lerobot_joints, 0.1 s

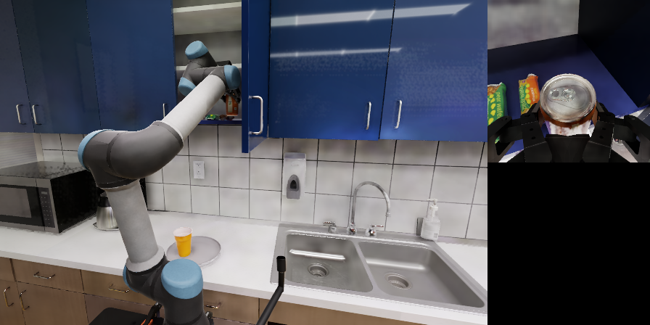R joints -196 -102 68 -112 -92 2, 516 -21 736, 78 -26 -57, -32 -95 0, 54. Camera -582 -308 681, 96 20 -20, 21 -98 0
{"j1.pos": -196.1, "j2.pos": -101.6, "j3.pos": 68.2, "j4.pos": -111.9, "j5.pos": -92.2, "j6.pos": 1.5, "grip.pos": 64}

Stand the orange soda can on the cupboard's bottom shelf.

{"j1.pos": -196.5, "j2.pos": -96.9, "j3.pos": 66.7, "j4.pos": -115.4, "j5.pos": -91.9, "j6.pos": 1.4, "grip.pos": 16}
